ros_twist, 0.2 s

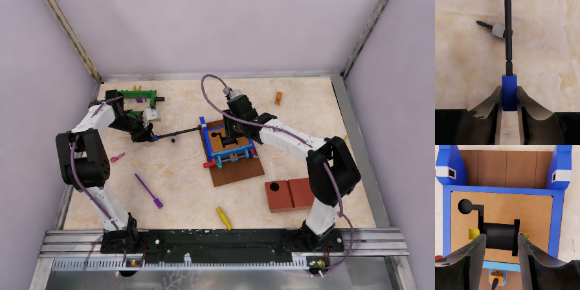R 379 -46 112, 62 29 -73, 30 -95 -12, 36. L 378 261 75, 17 -67 -72, -97 -24 0, 16. Camera -159 -17 945, 49 3 -87, 0 -100 -3

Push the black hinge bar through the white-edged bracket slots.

right_twist: {linear: {x: 0.000, y: 0.000, z: 0.000}, angular: {x: 0.00, y: 0.00, z: 0.00}}
right_gripper: {position: 0.036}
left_twist: {linear: {x: 0.013, y: -0.057, z: 0.000}, angular: {x: 0.00, y: 0.00, z: 0.00}}
left_gripper: {position: 0.000}
